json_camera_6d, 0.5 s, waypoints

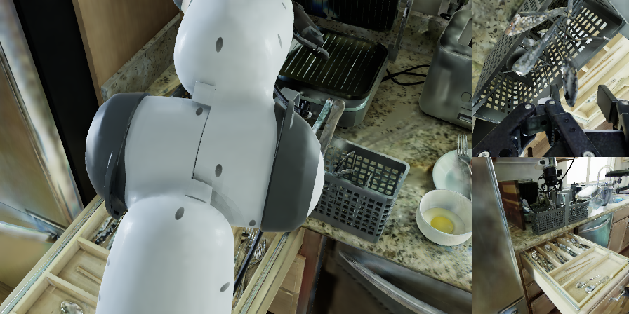R -3 -108 992, -25 79 56, 16 60 -78, 45. Camera 871, 0 -68 -74
{"arm": {"position": [-0.003, -0.108, 0.992], "rotation": [0.954, 0.105, 0.280, 0.163, 0.603, -0.781], "gripper": 0.045}}

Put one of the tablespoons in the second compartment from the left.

{"arm": {"position": [-0.017, -0.072, 1.019], "rotation": [0.958, 0.114, 0.263, 0.146, 0.595, -0.791], "gripper": 0.045}}
